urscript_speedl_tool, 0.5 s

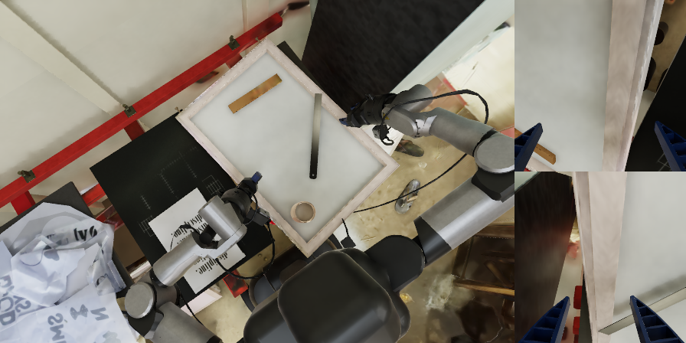R 320 1025 375, -24 94 26, -72 0 -69, 56. L -30 1015 116, 20 88 42, -60 45 -66, 102. Camera 1088, 0 99 16, 100 0 0

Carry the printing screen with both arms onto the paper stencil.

speedl(in_tool([0.000, 0.000, 0.000, 0.00, 0.00, 0.00]), a=5) # right
rq_move(112) # right
speedl(in_tool([-0.007, 0.009, 0.008, -0.06, -0.05, 0.11]), a=5) # left
rq_move(0) # left
